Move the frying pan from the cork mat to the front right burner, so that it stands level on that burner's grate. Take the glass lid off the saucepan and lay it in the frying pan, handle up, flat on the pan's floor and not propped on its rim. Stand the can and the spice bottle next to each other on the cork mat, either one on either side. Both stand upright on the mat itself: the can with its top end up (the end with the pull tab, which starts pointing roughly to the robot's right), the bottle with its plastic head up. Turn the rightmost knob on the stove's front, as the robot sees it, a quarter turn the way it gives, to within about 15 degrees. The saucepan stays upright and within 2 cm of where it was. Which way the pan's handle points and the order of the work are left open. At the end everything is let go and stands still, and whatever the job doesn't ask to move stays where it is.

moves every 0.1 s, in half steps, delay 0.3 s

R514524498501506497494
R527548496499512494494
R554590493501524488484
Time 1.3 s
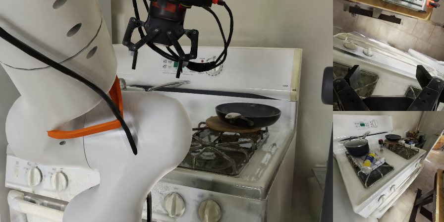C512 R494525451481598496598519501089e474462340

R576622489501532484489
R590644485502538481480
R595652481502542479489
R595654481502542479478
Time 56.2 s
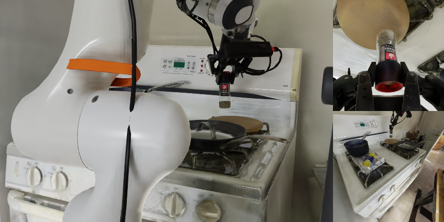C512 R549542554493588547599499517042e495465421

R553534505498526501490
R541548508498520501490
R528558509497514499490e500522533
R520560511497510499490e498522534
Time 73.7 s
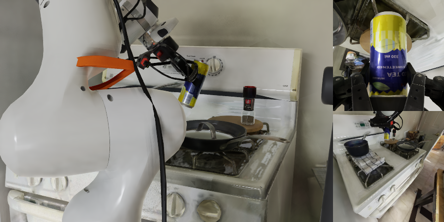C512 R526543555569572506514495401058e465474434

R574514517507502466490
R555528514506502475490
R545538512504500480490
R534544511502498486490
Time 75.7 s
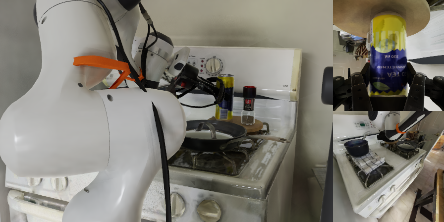C512 R549554559589545507508500400058e462486444

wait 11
R499500498498500501522
R499500498498500501522
R499500498498500501522
R499500498498500501515
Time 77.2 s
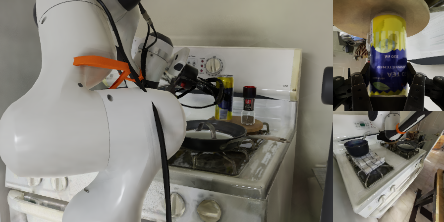C512 R548555559589545507508500400058e462486444

R499504498498500501506
R498504496
R498506496
R498506496
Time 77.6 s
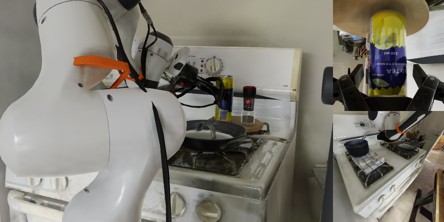C512 R548554559589545508508501400080e462486444

R498506496
R500504496
R501504497
R501504497
R479492497
R456478496
R426462492
R405448489
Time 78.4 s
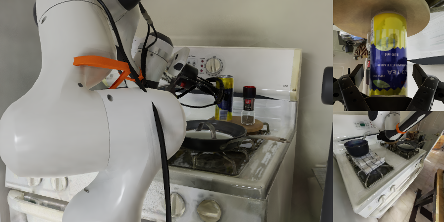C512 R548554559589545507508500400080e462486444

R394440485
R393436478
R395430471
R396426464
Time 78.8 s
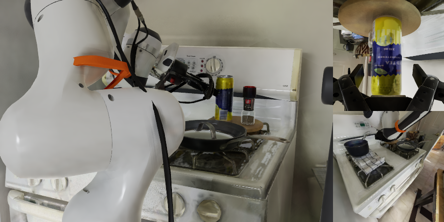C512 R536549559589544508509499400080e458483441

R406432464
R418438465
R442454469
R461466476
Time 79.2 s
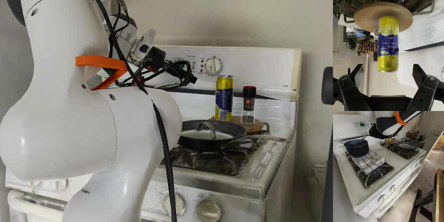C512 R519538556589544507508500400080e454479435

R482482484
R495490489
R501496493
R502496495
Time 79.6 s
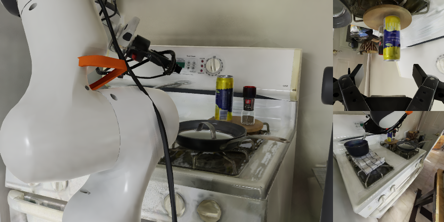C512 R511532553589545507508500400080e452475431

R502496495
R501496497
R501496497
R501496497
hold
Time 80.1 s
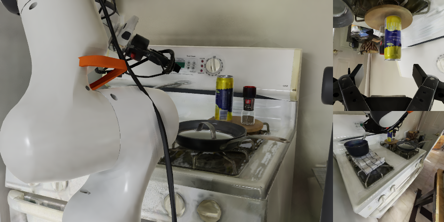C512 R511532552589545507508499400080e452475430

hold
hold
hold
hold
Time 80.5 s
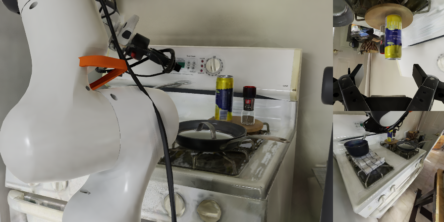C512 R511531552589545507508499400080e452474430

hold
hold
hold
hold
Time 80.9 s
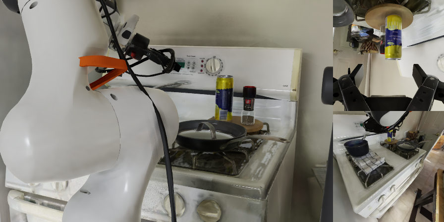C512 R511531552589546507508499400080e452474430

hold
hold
hold
hold
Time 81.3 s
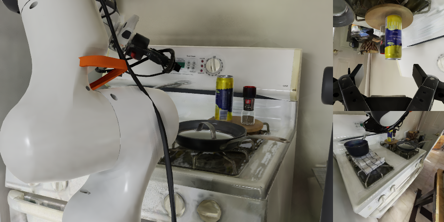C512 R511531552589546507508499400080e452474430

hold
hold
hold
hold
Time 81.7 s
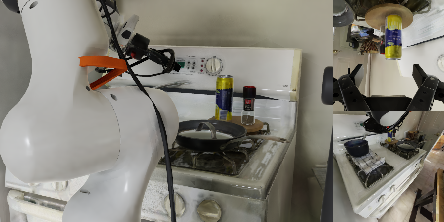C512 R511531552589546507508499400080e452474430

done
